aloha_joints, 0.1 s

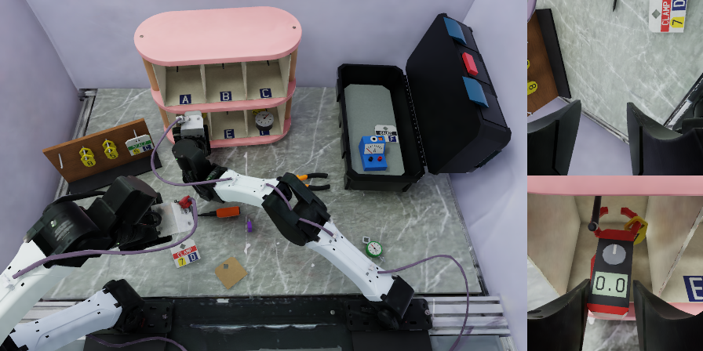R joints 54 156 122 24 48 7, 495 186 86, 99 12 -10, 12 -99 -2, 37. L joints -44 45 64 -81 -13 36, 145 244 229, 50 -18 -84, -85 -27 -45, 41. Camera -185 13 961, 52 -3 -85, -2 -100 2
[-0.766, 0.789, 1.112, -1.409, -0.224, 0.627, 0.47, 0.951, 2.722, 2.126, 0.424, 0.835, 0.127, 0.43]

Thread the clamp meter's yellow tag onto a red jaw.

[-0.766, 0.789, 1.112, -1.409, -0.224, 0.627, 0.48, 0.935, 2.746, 2.138, 0.393, 0.752, 0.128, 0.00]
